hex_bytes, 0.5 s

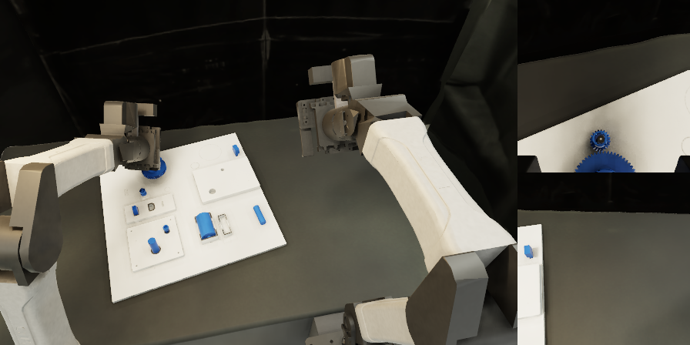R 135 512 487, -13 71 70, 98 0 18, 74. L -269 662 572, 4 70 71, 100 0 -6, 30. Camera 716, 0 77 64, 100 0 0

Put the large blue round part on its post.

8008008008008008000087DA8048508027D4801FFF
